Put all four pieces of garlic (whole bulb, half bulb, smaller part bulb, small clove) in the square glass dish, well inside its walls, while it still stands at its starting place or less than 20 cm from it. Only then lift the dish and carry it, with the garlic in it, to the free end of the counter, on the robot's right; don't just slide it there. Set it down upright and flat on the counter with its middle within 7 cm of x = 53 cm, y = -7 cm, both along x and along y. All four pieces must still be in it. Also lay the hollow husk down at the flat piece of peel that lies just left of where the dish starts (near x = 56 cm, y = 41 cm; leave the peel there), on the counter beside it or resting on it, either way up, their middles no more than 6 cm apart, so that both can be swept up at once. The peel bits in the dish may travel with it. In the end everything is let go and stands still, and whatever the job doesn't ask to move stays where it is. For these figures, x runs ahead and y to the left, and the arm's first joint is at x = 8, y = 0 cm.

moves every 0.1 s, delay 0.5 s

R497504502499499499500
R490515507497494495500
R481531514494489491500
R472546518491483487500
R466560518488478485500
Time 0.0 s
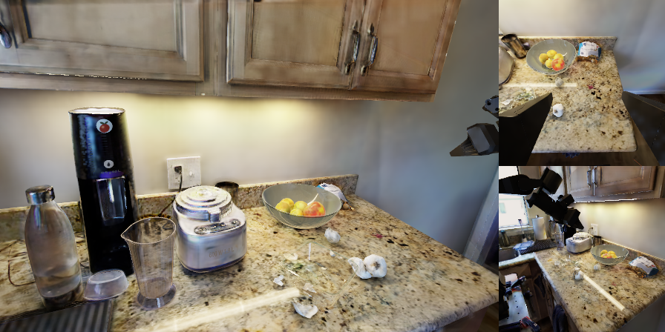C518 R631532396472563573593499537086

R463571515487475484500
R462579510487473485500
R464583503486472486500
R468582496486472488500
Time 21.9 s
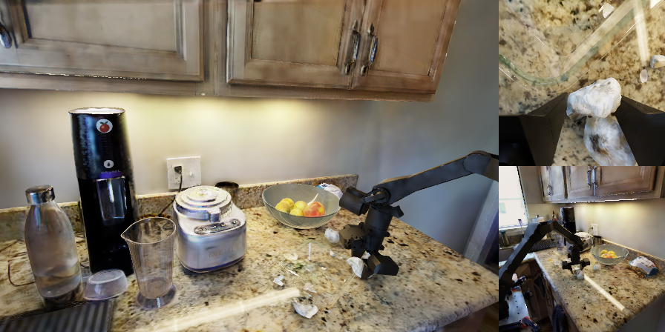C518 R585620396486599499492500600048

hold
hold
hold
hold
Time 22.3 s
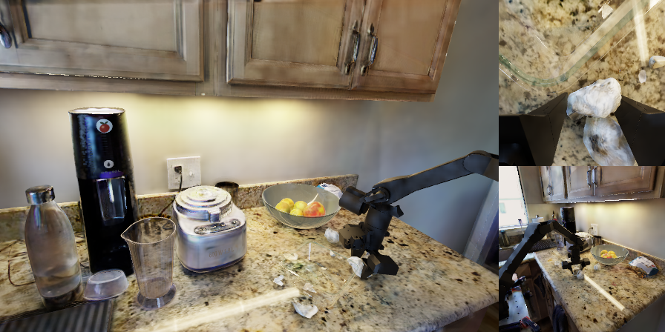C518 R585620396486599499492500600048

R499499500500499500530
R500499499500498500530
R501500500500491499522
R501501500501484499500
R501502500501481499500
R501502499501481499500
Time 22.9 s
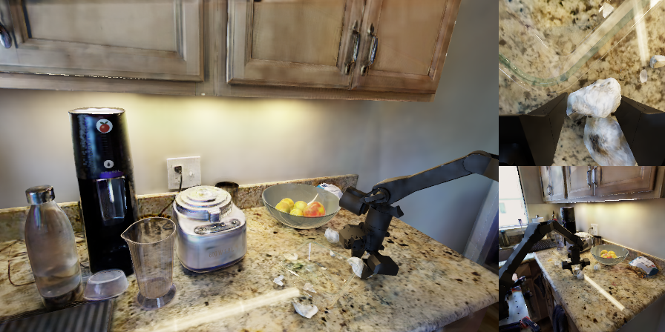C518 R585620396486599499492500600053

R500502500501484498500
R500502500501487498500
R500502500502489499500
R501502500502489500500
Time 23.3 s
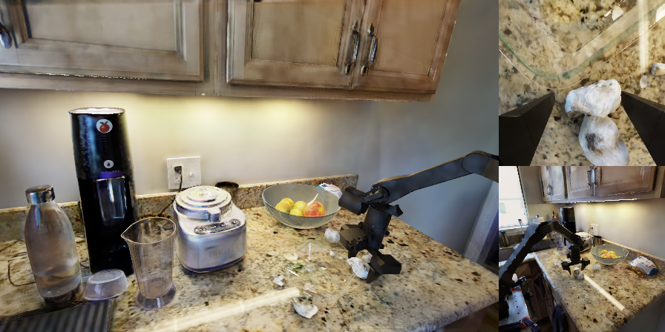C518 R585620396487599497478500598081

R501502500501493499495
R500500501500497500495
R499500500500500500490
R500501499500500500490
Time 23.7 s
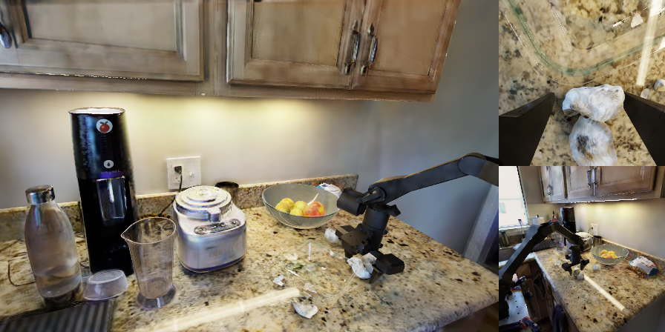C518 R585621396489599496458500591080

R499500499500500500490
R500500500500500500490
R500500501500500500495
R500500500500500500490
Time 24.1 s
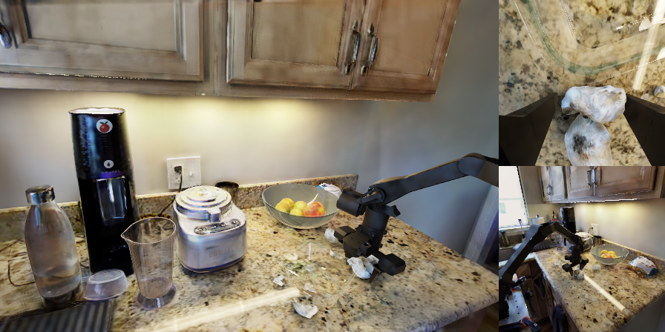C518 R585621396490599496451498587072

R499499500501500500495
R500500499500500500495
R500501500500500500495
R500500501500500500505
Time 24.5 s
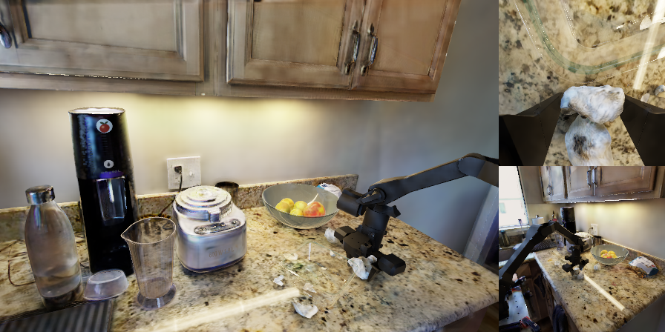C518 R585621396490599496451499587060

hold
hold
hold
R500498500
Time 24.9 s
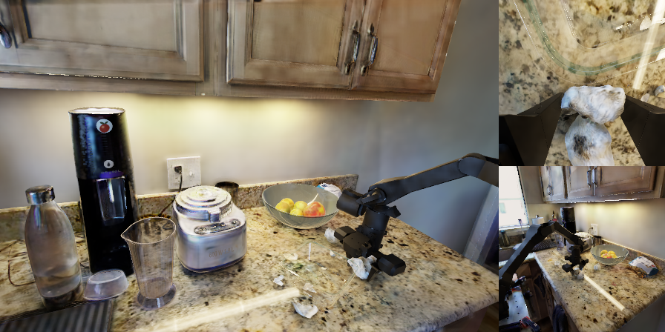C518 R585621396490599496451498587059

R499495500
R499491500
R498486501
R498486501
R498487501500507501500
R497486501499514502500
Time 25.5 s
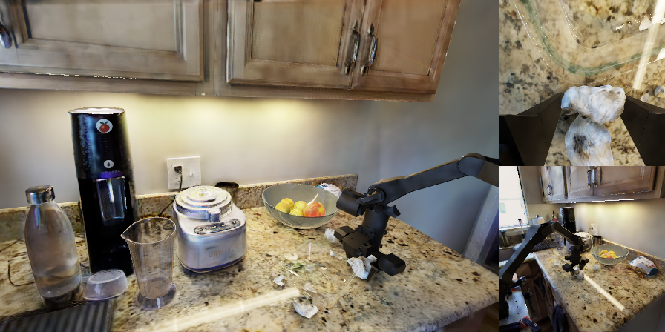C518 R585621396490599496451499587059

R497485500499518503500
R497485500499518503500
R498485500499518502500
R497484501499518502500
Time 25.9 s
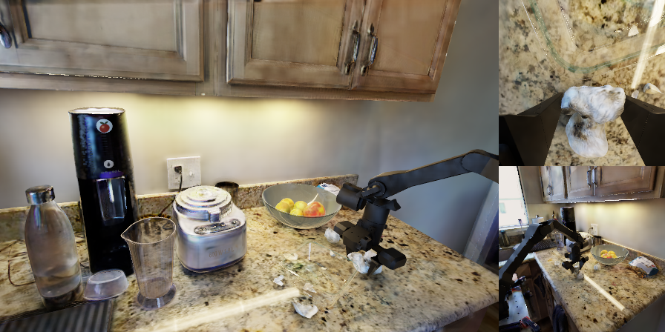C518 R584616397490599496452498588059

R497484501499518503500
R497484501500518503500
R498491500500510501500
R500498499500503500500
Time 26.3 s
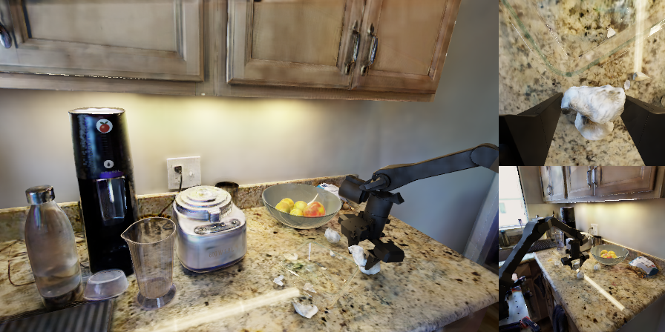C518 R583611397486599498474498597059

hold
hold
hold
hold
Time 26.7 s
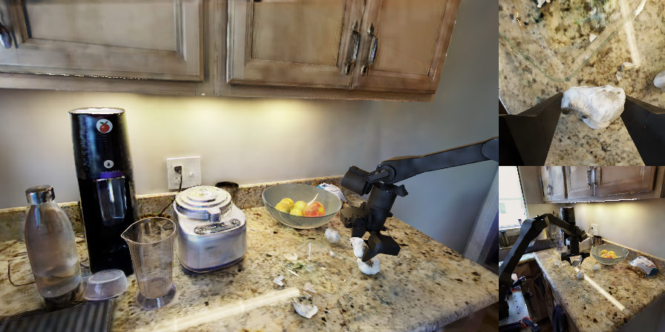C518 R582605397483599501498498600059

R496499499500501500500
R488499495500504500500
R476498490500508501500
R467499484499512502500
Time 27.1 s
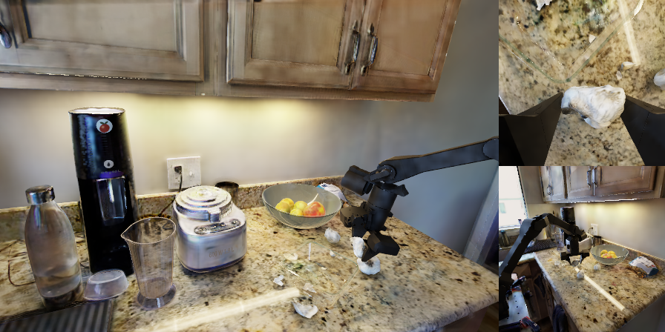C518 R582605396483599501499498600059

R463499480499514502500
R461499477499515502500
R461499475499515502500
R466500476499513502500
R474499481499511502500
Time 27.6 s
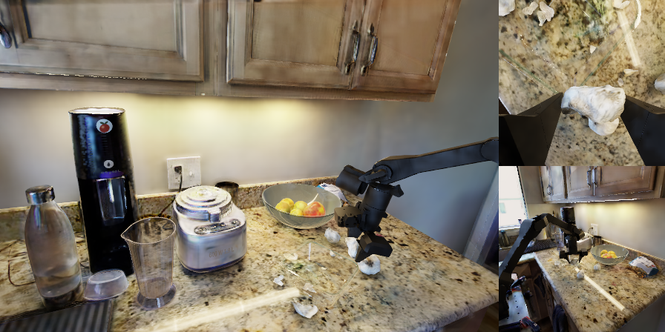C518 R576604394483598503506498600059

R485501488499507501500
R494500496
hold
hold
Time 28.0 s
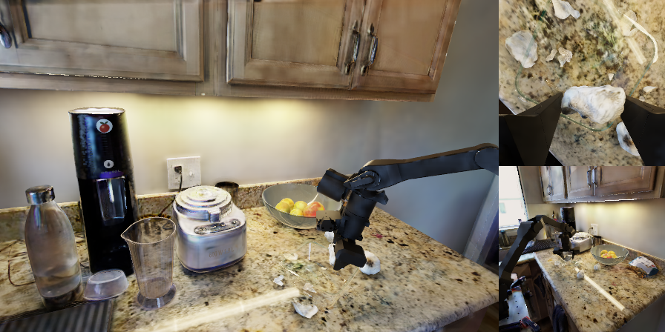C518 R560604384481598506526499597059

hold
hold
hold
hold
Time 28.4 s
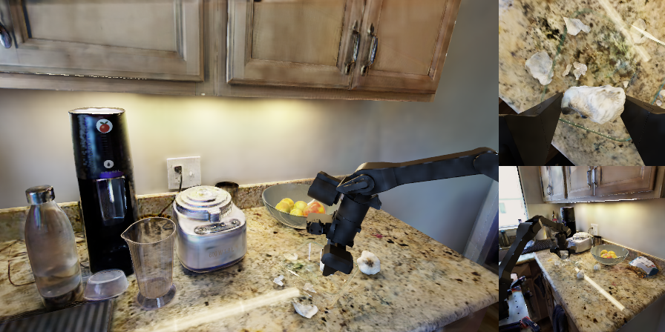C518 R554604380480598507534500594059

hold
R500507500
R500512501
R500516501
R500516501
R500512500
R500512500
R499513501
R499515501
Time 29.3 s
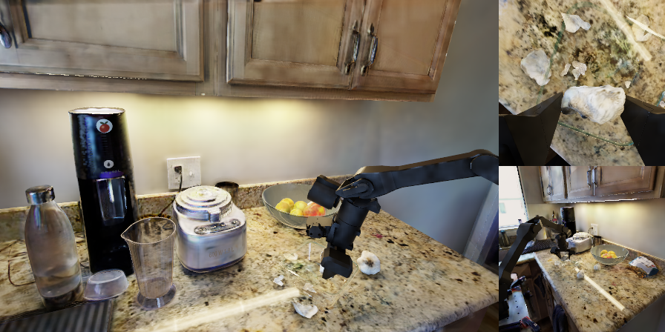C518 R555607380480598507534500594059

R500515501
R500512501
R500509500
R500508500
